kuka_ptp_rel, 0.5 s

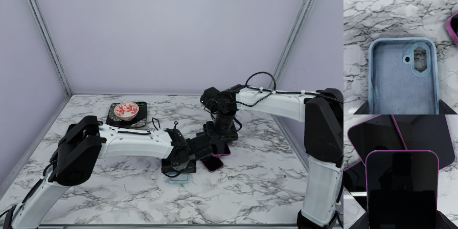R joints 36 110 86 -60 7 34, 328 -192 79, 18 -3 -98, 2 -100 4, 71. L joints -68 135 108 -51 -25 -66, 255 -36 21, 48 -1 -88, 0 -100 1, 75. Camera -180 -1 645, 76 -1 -65, 0 -100 1

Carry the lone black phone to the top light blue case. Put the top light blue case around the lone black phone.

R: PTP_REL {A1 0.00, A2 0.04, A3 -0.07, A4 0.10, A5 0.00, A6 0.00}
R: GRIP(60.7)
L: PTP_REL {A1 -0.01, A2 -0.21, A3 -0.27, A4 0.28, A5 -0.05, A6 0.20}
L: GRIP(64.5)
